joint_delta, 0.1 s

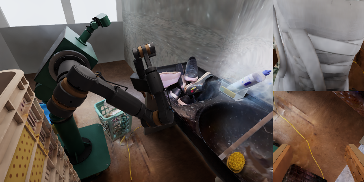R joints 3 83 -144 126 -140 132 43, 364 -249 31, 29 1 -96, 54 -83 15, 43. L joints -97 -100 141 -128 42 81 -51, 255 224 -274, 40 -12 -91, 30 -92 25, 65. Camera 65 -802 499, 31 76 -57, 93 -38 0

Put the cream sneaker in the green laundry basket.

R500500500500500500500501 L498517441590466402466459
